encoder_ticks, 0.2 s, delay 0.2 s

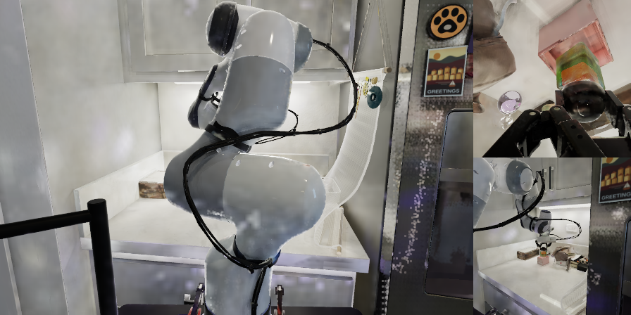R joints -25 25 33 -111 4 156 -40, 708 116 134, 36 29 -88, -62 79 1, 45. Camera -408 3 414, 98 0 -21, 0 -100 0
1768,2338,2427,781,2093,3821,1596,45

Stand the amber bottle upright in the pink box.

1793,2380,2399,768,2080,3878,1590,5
